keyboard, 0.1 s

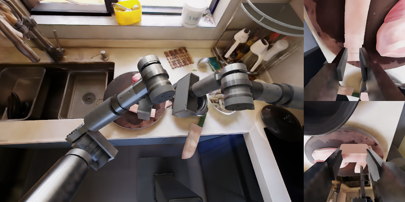R 105 532 219, -37 93 9, -21 1 -98, 32. L 7 552 204, 0 100 1, 19 -1 98, 17. Camera 654, 5 92 40, 100 -5 0

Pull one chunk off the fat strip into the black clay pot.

R> d27 w23 e2 x2 L> x1
